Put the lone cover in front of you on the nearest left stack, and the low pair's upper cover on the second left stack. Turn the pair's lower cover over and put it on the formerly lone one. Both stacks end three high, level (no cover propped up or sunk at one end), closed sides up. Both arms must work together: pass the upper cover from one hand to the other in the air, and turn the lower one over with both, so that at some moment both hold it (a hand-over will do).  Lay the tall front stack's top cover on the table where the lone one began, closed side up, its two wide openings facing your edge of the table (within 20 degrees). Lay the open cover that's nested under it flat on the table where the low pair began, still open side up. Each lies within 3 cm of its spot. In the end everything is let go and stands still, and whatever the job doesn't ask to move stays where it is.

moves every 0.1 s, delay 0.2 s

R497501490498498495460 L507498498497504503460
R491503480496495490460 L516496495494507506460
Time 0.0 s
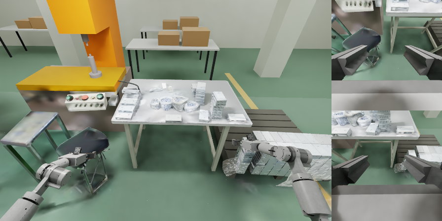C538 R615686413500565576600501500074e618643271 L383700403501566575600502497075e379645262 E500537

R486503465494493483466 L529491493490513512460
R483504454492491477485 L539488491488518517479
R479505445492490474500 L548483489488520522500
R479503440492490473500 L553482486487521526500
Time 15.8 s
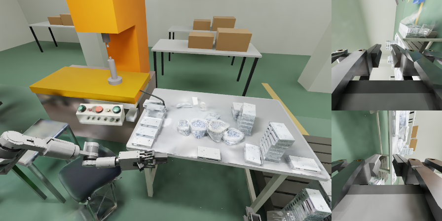C538 R582679313526547585513411545028e624626201 L500657362600500508500600500022e374596332 E500537

B520504505
B520504505
B520503504
B521503504
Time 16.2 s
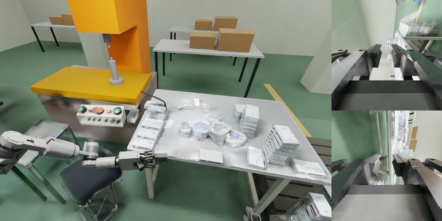C539 R581682314526547585513411545028e623629202 L498660362600500509500600500022e373599332 E500537

B521503504
B521504504
B520504504
B520504505
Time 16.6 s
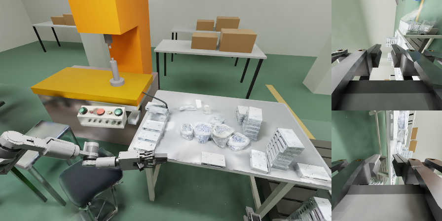C538 R582681315527547584513411545028e623628203 L500659365600500508500600500022e374598336 E500537

B520504505
B520504504
B520504504
B520504504
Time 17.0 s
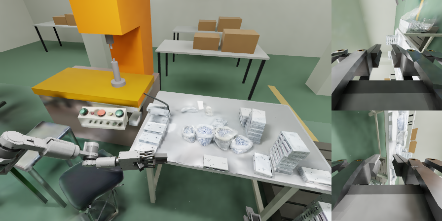C538 R583680315526547585513411545028e624627203 L501657365600500508500600500022e375597335 E500537

B520504504
B520504504
B520504505
B520504504
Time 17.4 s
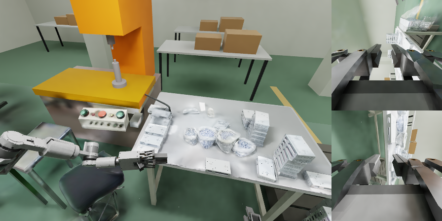C538 R583683314525547585513411545028e626630203 L501661363600500509500600500022e376600333 E500537

B520504504
B520503504
B520503504
B520503505
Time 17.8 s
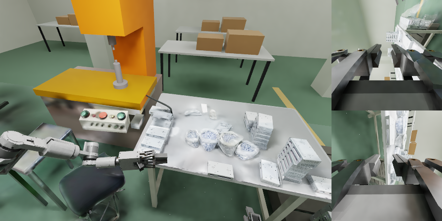C538 R584681314527547584513411545028e625628201 L502659364600500507500600500022e376598336 E500537

B520504505
B520504504
B520504504
B520504504
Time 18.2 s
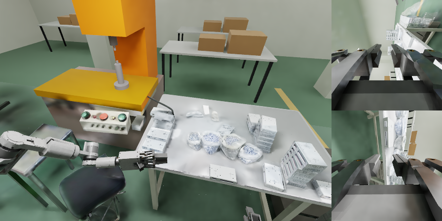C537 R583679315526547585513411545028e625626203 L501657364600500508500600500022e375596335 E500537

B520504505
B520504504
B520504504
B520504504
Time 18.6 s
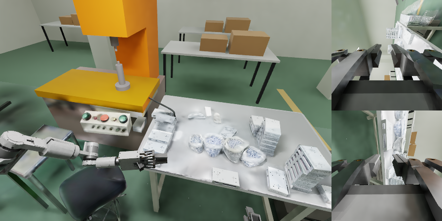C538 R582684315525547585513411545028e625631203 L500662364600500509500600500022e375601333 E500537

B521504505
B521504505
B521503504
B520503504
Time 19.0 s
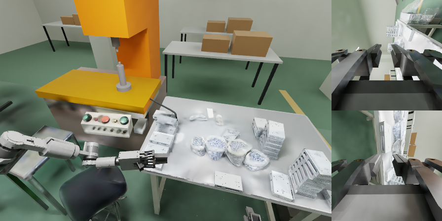C538 R582680318527547584513411545028e623626205 L500657368600500507500600500022e375597339 E500537

B520503504
B520504504
B520504504
B520504504
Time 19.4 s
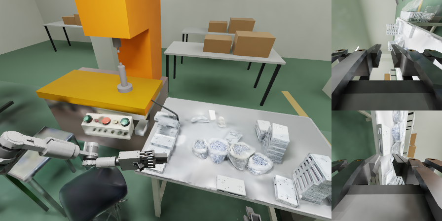C537 R585681316526547585513411545028e627628204 L503659365600500508500600500022e377598336 E500537

B520504505
B520504505
B520504504
B520504504
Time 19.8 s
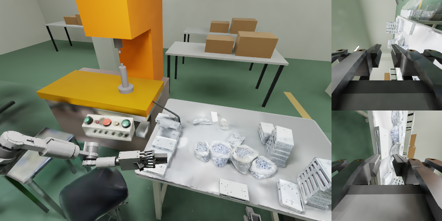C537 R578681316526547585513411545028e620628204 L496659365600500508500600500022e370598335 E500537

B520504504
B520504504
B520503505
B520503505
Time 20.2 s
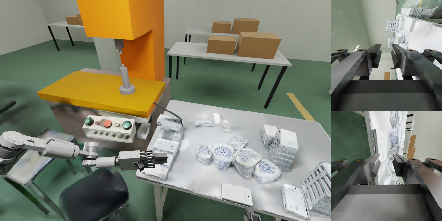C537 R587679315525547585513411545028e629625204 L504656364600500509500600500022e379596334 E500537

B520503504
B516503503
B511502502
B506502501
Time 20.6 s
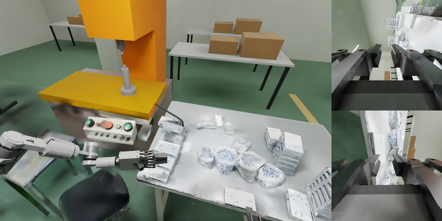C537 R583676315526547585513411545028e625623202 L501654364600500508500600500022e375593334 E500537

hold
hold
hold
hold
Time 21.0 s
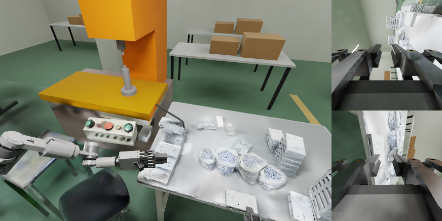C538 R585684314526547585513411545028e627631202 L503662363600500508500600500022e377601334 E500537

R503511503
R505521507
R506530511
R507535513
R506528511
R504520508
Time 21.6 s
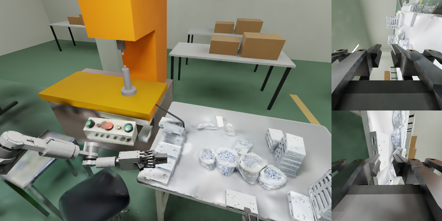C538 R587693317526547585514412545028e628633206 L503662363600500508500600500022e377601334 E500537

R502510504
R500503501
hold
hold
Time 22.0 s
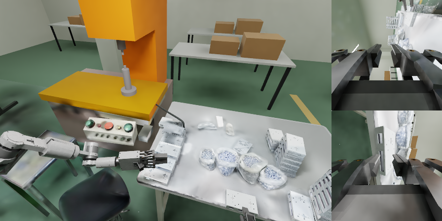C538 R588700320526546585513411544028e628636210 L503662363600500508500600500022e377601334 E500537

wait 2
R503503504500499501500
R505505509
R506506511
R503506511
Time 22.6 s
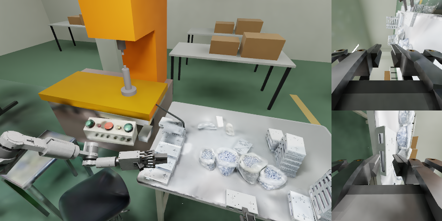C538 R589701320525547585514412545028e629636210 L503662363600500508500600500022e377601334 E500537

R503505508
R502502507
R502501506
R501501505
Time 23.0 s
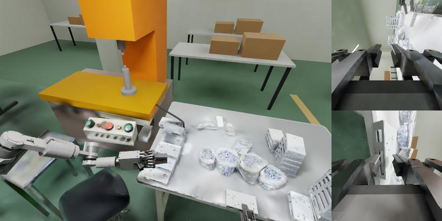C538 R590703324525547585514412545028e630637213 L503662363600500508500600500022e377601334 E500537

R501499503
R501496503501499499500
R501496502503499499500
R500497501505500499500
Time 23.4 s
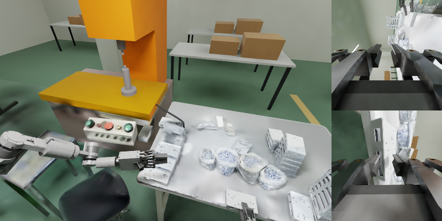C538 R591703326525547585514412545028e630637214 L503662363600500508500600500022e377601334 E500537

R500497501505500498500
R500496501504500498500
R500497500502500499472
R500499499501500500472
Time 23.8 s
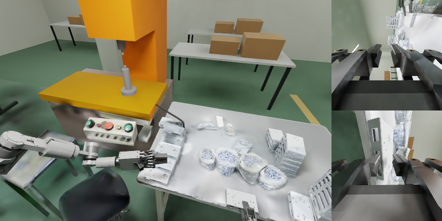C538 R592701327526541588512409539028e630638215 L503662363600500508500600500022e377601334 E500537

R500500499501500500482
R500500499500500500494
R500500500500500500494
R500500500500500500494
